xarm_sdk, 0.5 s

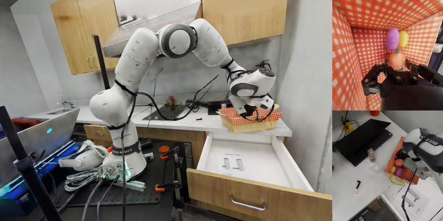R 634 283 228, -5 53 -84, -8 84 54, 63. Camera 268 -541 573, -11 96 -27, 99 8 -13
arm.set_servo_cartesian([633.7, 282.7, 227.9, 147.5, -0.2, -174.6])
arm.set_gripper_position(609)

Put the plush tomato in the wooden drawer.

arm.set_servo_cartesian([633.3, 282.5, 227.7, 147.6, -0.2, -174.5])
arm.set_gripper_position(189)
